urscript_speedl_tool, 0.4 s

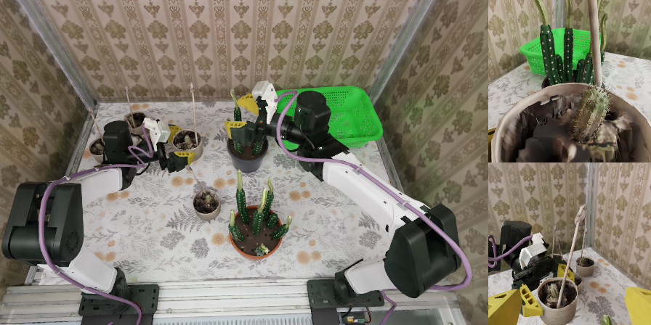R -12 489 449, -92 6 39, 40 1 92, 73. L -157 644 472, 91 14 40, 41 -7 -91, 84. Camera 840, 1 84 54, 100 -2 0

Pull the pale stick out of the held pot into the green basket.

speedl(in_tool([0.011, -0.015, 0.025, 0.11, 0.02, -0.01]), a=5) # right
rq_move(56) # right
speedl(in_tool([0.004, 0.000, 0.000, 0.00, 0.00, 0.02]), a=5) # left
rq_move(56) # left
